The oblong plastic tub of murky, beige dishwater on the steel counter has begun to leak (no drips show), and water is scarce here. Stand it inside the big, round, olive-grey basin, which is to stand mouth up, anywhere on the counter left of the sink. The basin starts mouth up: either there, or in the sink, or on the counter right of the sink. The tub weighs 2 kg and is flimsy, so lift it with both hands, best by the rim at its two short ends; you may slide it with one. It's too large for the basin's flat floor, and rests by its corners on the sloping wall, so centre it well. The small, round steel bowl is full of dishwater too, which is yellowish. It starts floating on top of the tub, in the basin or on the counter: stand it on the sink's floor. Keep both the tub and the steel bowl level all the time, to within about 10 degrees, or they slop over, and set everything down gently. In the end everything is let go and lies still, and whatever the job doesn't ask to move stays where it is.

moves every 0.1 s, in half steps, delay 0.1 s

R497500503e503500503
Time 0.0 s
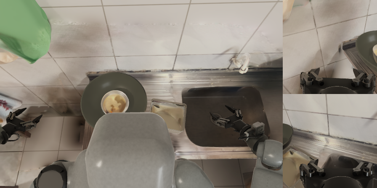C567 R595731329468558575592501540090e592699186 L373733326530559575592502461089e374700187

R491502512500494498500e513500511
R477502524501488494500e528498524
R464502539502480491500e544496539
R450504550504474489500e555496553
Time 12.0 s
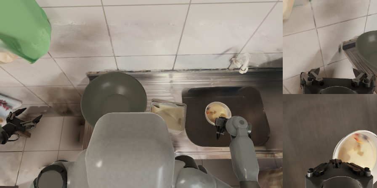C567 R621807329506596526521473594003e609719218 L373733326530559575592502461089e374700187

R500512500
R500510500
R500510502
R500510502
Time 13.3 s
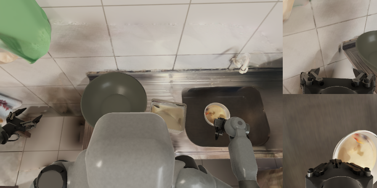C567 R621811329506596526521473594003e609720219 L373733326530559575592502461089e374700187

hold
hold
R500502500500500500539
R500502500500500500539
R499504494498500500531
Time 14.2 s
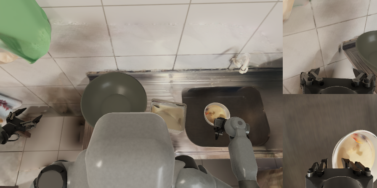C567 R621811329506596527521472594040e609720219 L373733326530559575592502461089e374700187

hold
R499488494
R498474492
R496452491
R494438485
R478420493
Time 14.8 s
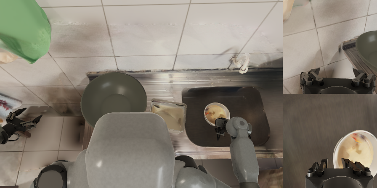C567 R621804327506596526521473594040e609718217 L373733326530559575592502461089e374700187

R464410502e512464491
R453404511e520454499
R457404508
R455406508
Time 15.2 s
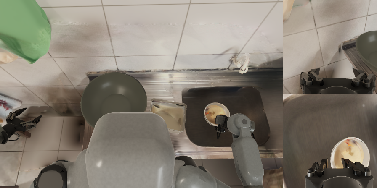C567 R614788326506596526522473594040e611712215 L373733326530559575592502461089e374700187

R455404510e522456514
R454402513e527448519
R457406508
R455406510
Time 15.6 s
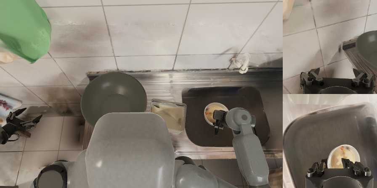C567 R605769327506596526522474594040e614705218 L373733326530559575592502461089e374700187

R454404513e527434529
R465424510
R479452505501496496500
R488480501
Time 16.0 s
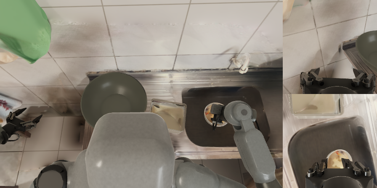C567 R597753328506596527522472594040e618696222 L373733326530559575592502461089e374700187

R494492501e505482505
Re502488502
hold
hold
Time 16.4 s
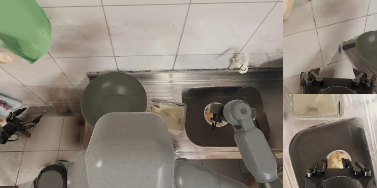C567 R596752328507596527521473594040e619693223 L373733326530559575592502461089e374700187

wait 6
R495502503500496500500e501500506
R478506513498486500500e506502519
R457512526498470500500e511504539
R435514539500456502500e514504554
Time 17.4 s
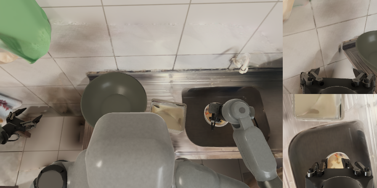C567 R593752330505596527514473595040e620693226 L373733326530559575592502461089e374700187

R416516546500446502500e518500568
R406516546500436498500e519494584
R399514544499428496500e517482594
R399510535499426496500e514468597
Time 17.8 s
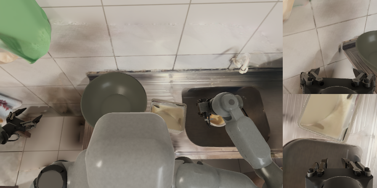C567 R575756339493596526475473593040e623692239 L373733326530559575592502461089e374700187

R411508522496424493500e509452594
R426508509495424489500e504438589
R448508496493428487500e498426580
R468512478489434486500e492418565
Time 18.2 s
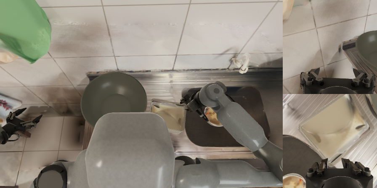C567 R558758342485597518429477567040e625683256 L373733326530559575592502461089e374700187

R494502475488438484500e489404552
R519492477490448484500e484402537
R533492474488458484500e482410520
R540490470487468487500e482422510
